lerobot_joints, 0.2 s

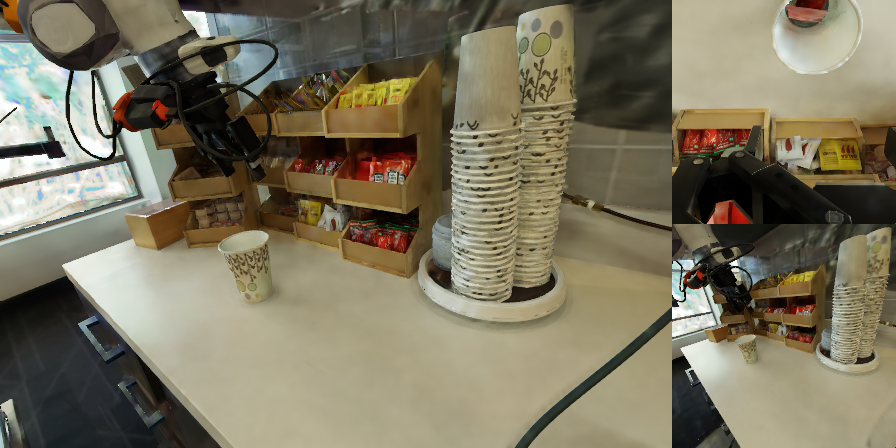R joints -75 -53 61 -139 60 118 -44, 503 -23 215, 35 1 -94, -1 100 1, 88. Camera 202 -516 338, 66 64 -38, 66 -74 -12
{"j1.pos": -74.7, "j2.pos": -52.8, "j3.pos": 60.8, "j4.pos": -139.4, "j5.pos": 60.3, "j6.pos": 117.9, "j7.pos": -44.3, "grip.pos": 100}

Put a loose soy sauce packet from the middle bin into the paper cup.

{"j1.pos": -74.6, "j2.pos": -53.3, "j3.pos": 61.1, "j4.pos": -139.1, "j5.pos": 59.2, "j6.pos": 117.5, "j7.pos": -42.7, "grip.pos": 100}
